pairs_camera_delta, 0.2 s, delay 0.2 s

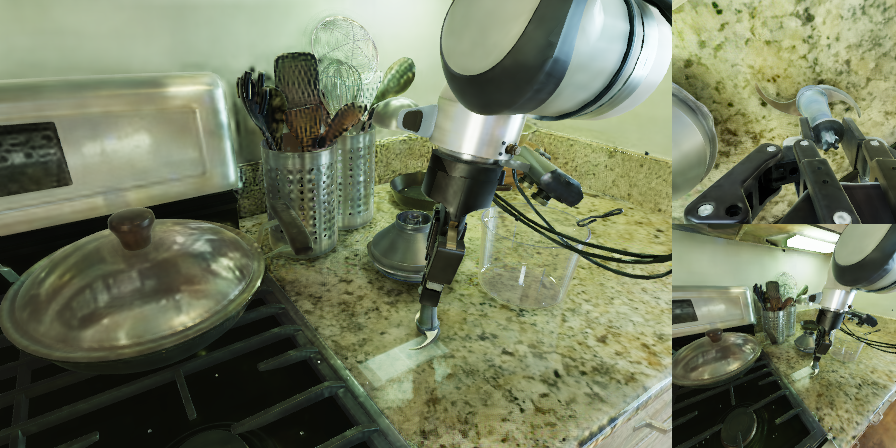R 113 78 504, -15 91 38, -20 34 -92, 27. Camera 366, -1 -89 -45

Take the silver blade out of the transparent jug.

position x=-6 y=+6 z=+7 rotation rx=+0.4 ry=-0.1 rz=+0.4 grip=-27
